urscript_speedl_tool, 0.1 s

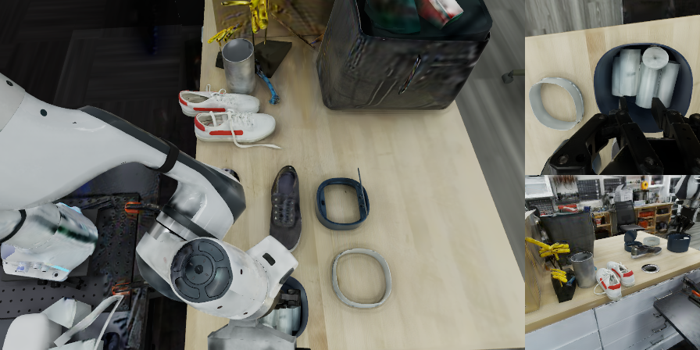R 15 712 79, 26 97 0, -96 26 5, 35. Camera 845, -1 89 46, 100 1 0

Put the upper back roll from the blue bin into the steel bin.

speedl(in_tool([-0.007, 0.003, -0.001, 0.03, 0.03, -0.02]), a=5)
rq_move(155)
